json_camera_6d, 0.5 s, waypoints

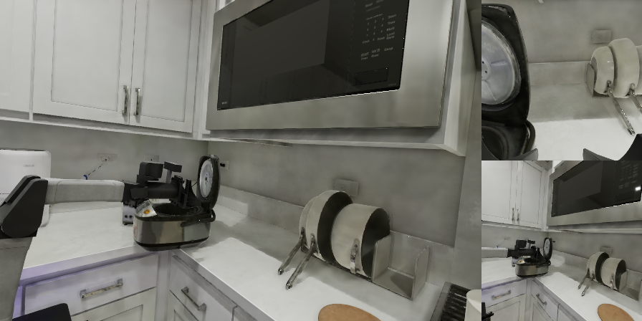R -176 161 885, 75 10 65, 64 12 -76, 53. Camera 443, 8 -100 -4
{"arm": {"position": [-0.176, 0.161, 0.885], "rotation": [0.155, -0.988, -0.020, 0.641, 0.116, -0.758], "gripper": 0.053}}

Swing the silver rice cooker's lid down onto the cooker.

{"arm": {"position": [-0.205, 0.147, 0.932], "rotation": [0.064, -0.994, -0.086, 0.850, 0.099, -0.518], "gripper": 0.054}}
